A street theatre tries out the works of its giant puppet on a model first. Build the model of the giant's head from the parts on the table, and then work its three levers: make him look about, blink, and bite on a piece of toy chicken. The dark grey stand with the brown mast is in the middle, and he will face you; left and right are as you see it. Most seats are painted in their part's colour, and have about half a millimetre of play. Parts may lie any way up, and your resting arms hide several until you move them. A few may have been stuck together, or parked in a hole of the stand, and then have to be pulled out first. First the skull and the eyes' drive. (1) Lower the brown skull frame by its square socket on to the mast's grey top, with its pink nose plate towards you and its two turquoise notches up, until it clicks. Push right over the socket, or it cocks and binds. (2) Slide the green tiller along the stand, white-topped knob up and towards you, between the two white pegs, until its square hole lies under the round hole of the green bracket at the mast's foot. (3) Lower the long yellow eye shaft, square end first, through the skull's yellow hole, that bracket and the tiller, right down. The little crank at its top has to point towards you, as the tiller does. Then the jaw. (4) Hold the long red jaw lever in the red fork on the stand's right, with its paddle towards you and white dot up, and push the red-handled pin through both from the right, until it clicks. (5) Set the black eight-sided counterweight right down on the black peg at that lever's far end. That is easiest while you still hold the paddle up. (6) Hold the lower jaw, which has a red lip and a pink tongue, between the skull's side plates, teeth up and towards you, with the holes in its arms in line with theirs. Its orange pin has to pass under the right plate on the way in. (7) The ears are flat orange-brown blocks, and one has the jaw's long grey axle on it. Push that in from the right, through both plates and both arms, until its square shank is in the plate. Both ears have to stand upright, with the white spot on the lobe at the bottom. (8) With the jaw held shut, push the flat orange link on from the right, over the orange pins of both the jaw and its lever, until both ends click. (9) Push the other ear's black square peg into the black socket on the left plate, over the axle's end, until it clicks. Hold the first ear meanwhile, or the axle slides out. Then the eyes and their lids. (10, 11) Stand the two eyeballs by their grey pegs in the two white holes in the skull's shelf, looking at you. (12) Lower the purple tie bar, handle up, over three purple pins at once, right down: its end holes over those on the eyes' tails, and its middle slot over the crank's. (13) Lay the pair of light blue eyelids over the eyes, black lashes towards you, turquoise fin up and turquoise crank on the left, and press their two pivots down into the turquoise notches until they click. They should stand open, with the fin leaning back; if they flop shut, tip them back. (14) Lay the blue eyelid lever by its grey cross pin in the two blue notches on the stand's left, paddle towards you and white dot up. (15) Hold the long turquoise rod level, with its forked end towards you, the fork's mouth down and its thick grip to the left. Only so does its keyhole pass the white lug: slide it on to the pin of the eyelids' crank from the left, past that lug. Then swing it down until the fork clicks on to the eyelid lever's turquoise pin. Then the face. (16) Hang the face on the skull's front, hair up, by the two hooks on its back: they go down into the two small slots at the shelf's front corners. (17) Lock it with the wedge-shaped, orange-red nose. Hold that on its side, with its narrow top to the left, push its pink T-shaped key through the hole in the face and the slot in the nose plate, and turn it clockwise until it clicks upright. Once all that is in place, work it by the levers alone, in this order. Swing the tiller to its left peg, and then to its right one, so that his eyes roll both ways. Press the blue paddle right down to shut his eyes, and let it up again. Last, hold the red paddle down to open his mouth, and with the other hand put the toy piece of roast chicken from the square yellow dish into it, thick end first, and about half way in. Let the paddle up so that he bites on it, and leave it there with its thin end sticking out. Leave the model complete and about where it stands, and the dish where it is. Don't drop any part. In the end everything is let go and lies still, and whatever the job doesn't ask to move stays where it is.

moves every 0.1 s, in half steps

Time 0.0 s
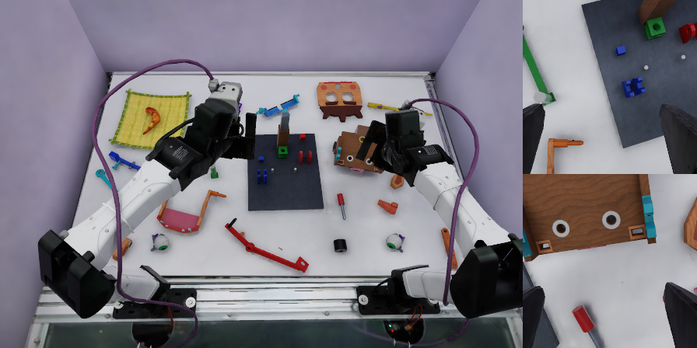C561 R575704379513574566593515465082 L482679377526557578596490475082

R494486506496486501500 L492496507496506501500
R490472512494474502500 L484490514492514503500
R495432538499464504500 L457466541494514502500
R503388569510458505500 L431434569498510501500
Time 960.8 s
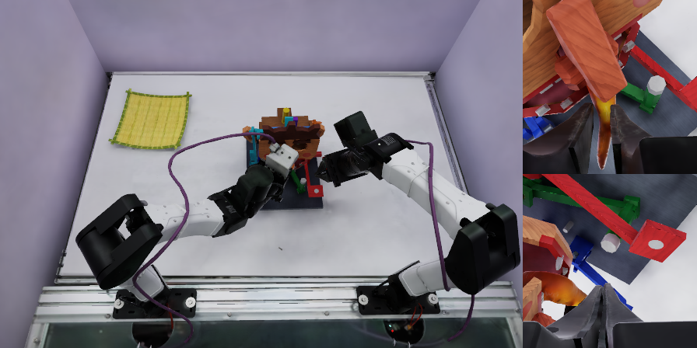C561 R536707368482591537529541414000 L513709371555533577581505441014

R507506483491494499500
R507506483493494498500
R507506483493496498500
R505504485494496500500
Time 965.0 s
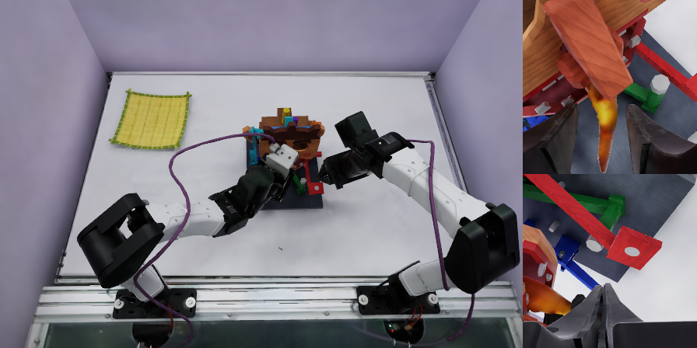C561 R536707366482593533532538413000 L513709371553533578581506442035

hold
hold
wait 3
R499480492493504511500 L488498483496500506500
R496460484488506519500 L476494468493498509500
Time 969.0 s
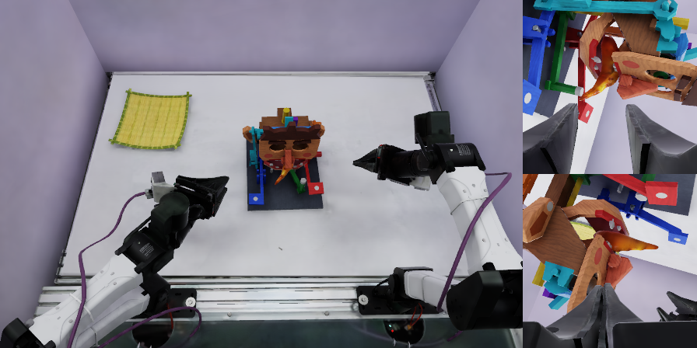C561 R556688365459582540479534409000 L475696356533531589516405527035

L500494500
L500494500
L500494500
L500494500
L500494500
L502494499
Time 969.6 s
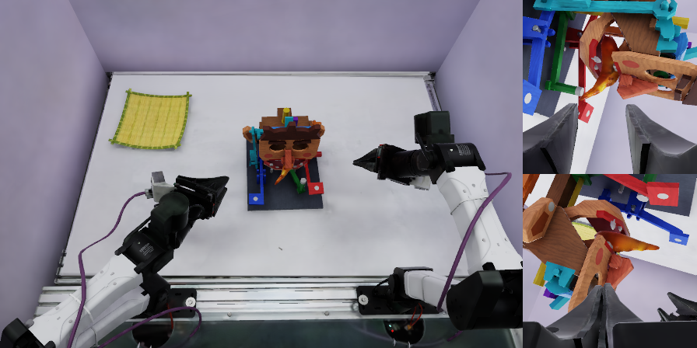C561 R556688365459582541479535409000 L475696356533531589516405527035

L501496502
L501496502
hold
R500500500500500500540 L501496502501500497540
R500500500500500500540 L501496502501500497540
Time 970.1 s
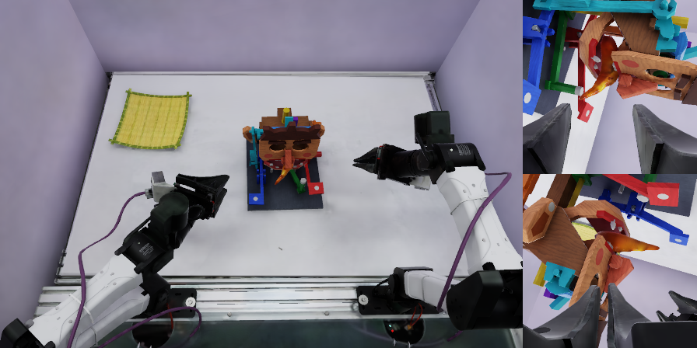C561 R556688365459582541479535409021 L475695356533531589516405527059

R500500500500500500540 L501496502501500497537
R500500500500500500540 L501498502499498498509
R500500500500500500540 L500498500500498500506
R500500500500500500527 L500496500
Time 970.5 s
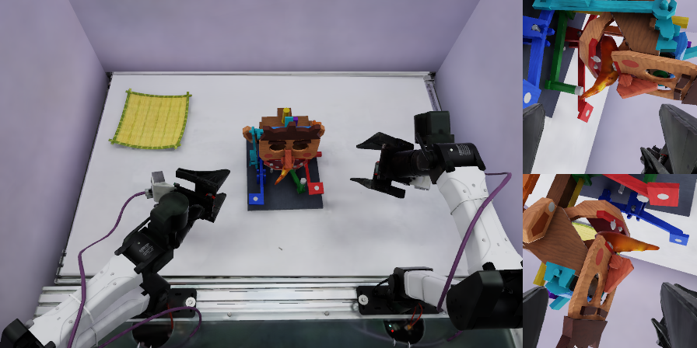C561 R556688365459582541479535409078 L475695356533531589516405527081

R500500500500500500505
hold
hold
hold
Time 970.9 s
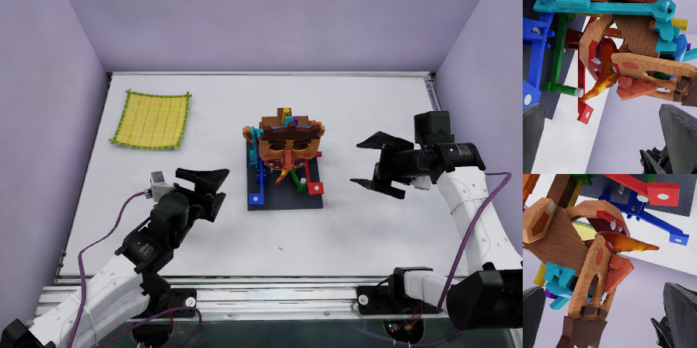C561 R556688365459582541479535409081 L474695356532531589516405527081

hold
hold
L504498499
L504498499
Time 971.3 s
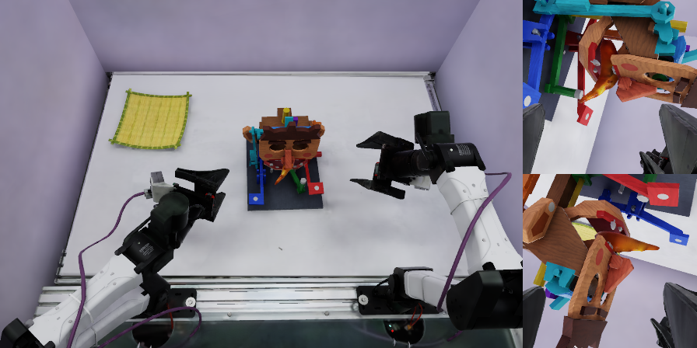C561 R556688365459582541479535409081 L474695356532531590516405527081

hold
hold
hold
hold
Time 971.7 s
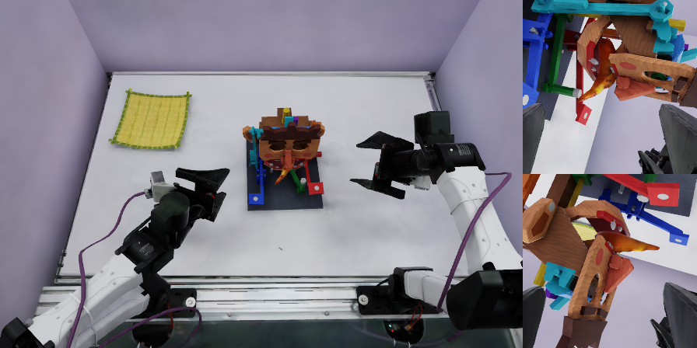C561 R556688365459582541479535409081 L474695356532531590515405527081

hold
hold
hold
hold
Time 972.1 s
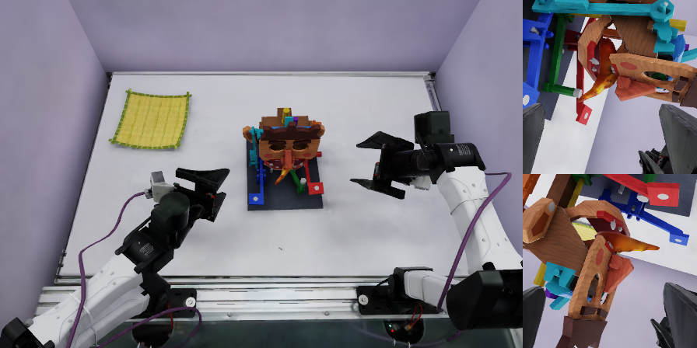C561 R556688365459582541479535409081 L474695356532531590516405527081

hold
hold
hold
hold
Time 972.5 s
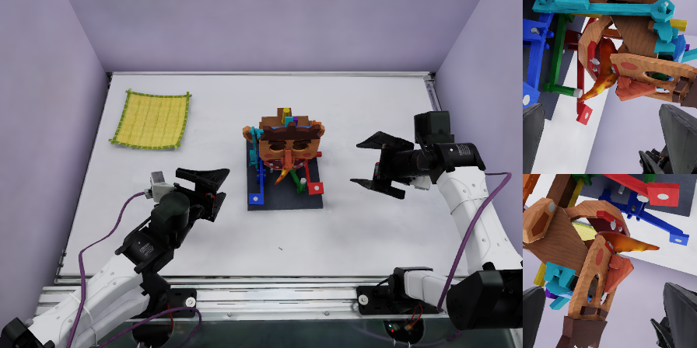C561 R556688365459582541479535409081 L474695356532531590516405527081

done
